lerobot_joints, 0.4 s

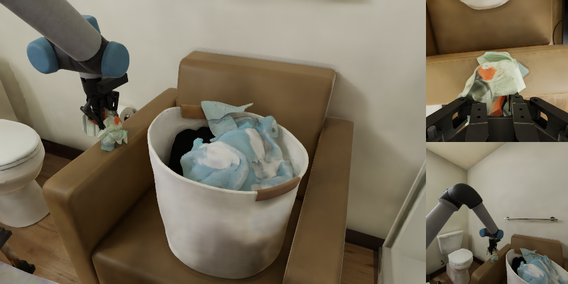R joints -182 -56 104 -138 -90 96, 607 109 5, 1 0 -100, -99 15 -1, 20. Camera -34 -466 467, 78 28 -56, 33 -94 0
{"j1.pos": -182.4, "j2.pos": -56.2, "j3.pos": 103.9, "j4.pos": -138.2, "j5.pos": -90.1, "j6.pos": 96.4, "grip.pos": 24}

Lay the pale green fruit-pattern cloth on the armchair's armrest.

{"j1.pos": -182.5, "j2.pos": -55.1, "j3.pos": 104.4, "j4.pos": -139.3, "j5.pos": -89.9, "j6.pos": 96.2, "grip.pos": 71}
